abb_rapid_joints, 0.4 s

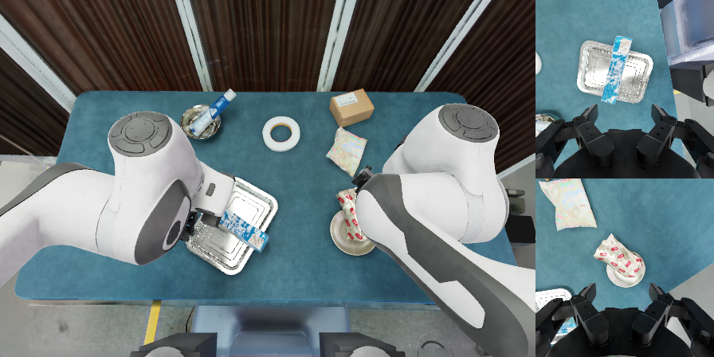R joints 9 -22 -10 -156 -4 134 -2, 377 -251 196, -2 1 -100, -64 -77 1, 85. L joints -12 -26 -6 -156 -2 130 47, 356 142 220, 1 2 -100, -95 30 0, 85. Camera 179 -8 831, 38 0 -92, 0 -100 -1
T_ROB_R: MoveAbsJ [8.8,-21.7,-9.7,-155.9,-4.3,133.6,-2.1], vmax, fine, tool0;
T_ROB_R: g_MoveTo 84.9;
T_ROB_L: MoveAbsJ [-11.6,-26.0,-6.0,-155.9,-2.1,130.2,46.9], vmax, fine, tool0;
T_ROB_L: g_MoveTo 84.9;

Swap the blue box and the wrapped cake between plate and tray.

T_ROB_R: MoveAbsJ [12.4,-11.5,-13.9,-155.8,-5.3,143.8,-24.3], vmax, fine, tool0;
T_ROB_L: MoveAbsJ [-14.9,-14.8,-7.7,-155.2,-3.1,140.6,51.1], vmax, fine, tool0;
